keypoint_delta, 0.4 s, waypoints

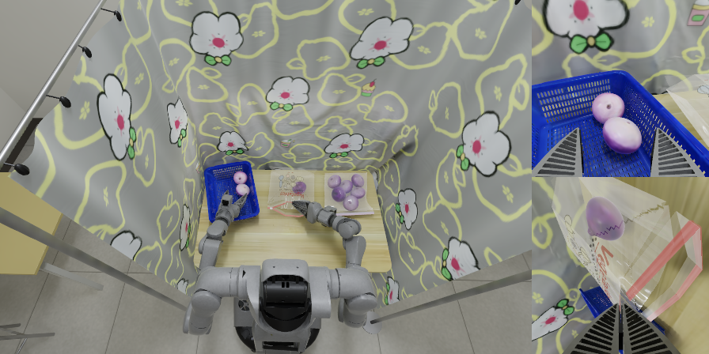R 128 1311 658, -65 46 60, -6 76 -64, 1. L -174 1300 707, 18 48 86, 98 0 -20, 88. Camera 1428, -1 85 53, 100 2 0

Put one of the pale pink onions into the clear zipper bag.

R500500500500504497500497503 L496502502504502498495502499
